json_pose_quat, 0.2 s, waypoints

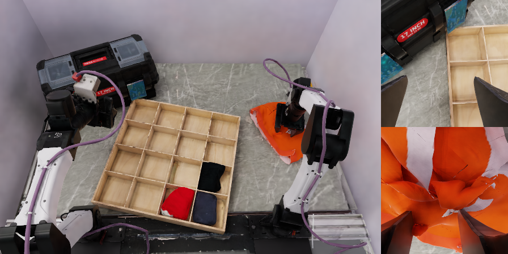R 360 -392 21, 17 -5 -98, -23 -97 1, 54. L 337 277 225, 87 -26 -42, -29 -96 0, 89. Camera -180 16 949, 52 -3 -85, -2 -100 2
{"right": {"position": [0.360, -0.392, 0.021], "rotation": [0.016, 0.989, -0.113, 0.088], "gripper": 0.054}, "left": {"position": [0.337, 0.277, 0.225], "rotation": [0.080, 0.833, -0.122, 0.533], "gripper": 0.089}}

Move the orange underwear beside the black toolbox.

{"right": {"position": [0.368, -0.392, 0.058], "rotation": [0.015, 0.988, -0.118, 0.101], "gripper": 0.013}}
